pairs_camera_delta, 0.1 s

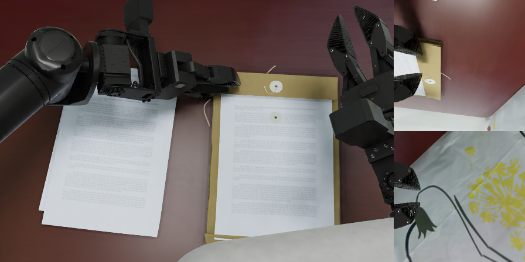R 216 -160 675, -15 -90 42, 72 -39 -57, 20. L 61 -84 885, 76 5 65, 64 -28 -72, 29. Camera 875, 0 -25 -97

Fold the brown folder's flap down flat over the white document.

R: position x=+0 y=+0 z=+0 rotation rx=+0.0 ry=+0.1 rz=+0.0 grip=+1 | L: position x=+0 y=-6 z=-11 rotation rx=+0.1 ry=+0.3 rz=-0.5 grip=+1
